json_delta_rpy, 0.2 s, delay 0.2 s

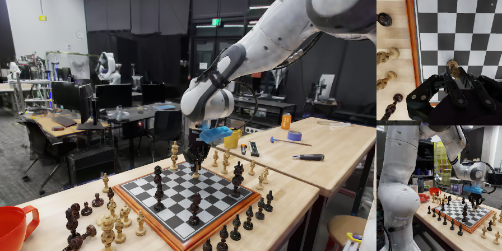R 555 -54 61, 0 -1 -100, 0 100 -1, 21. Camera 50 477 420, 70 -67 -25, -68 -73 4

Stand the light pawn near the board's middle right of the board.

{"arm": {"position": {"x": 0.4, "y": 0.0, "z": 8.2}, "grip": 0.00}}
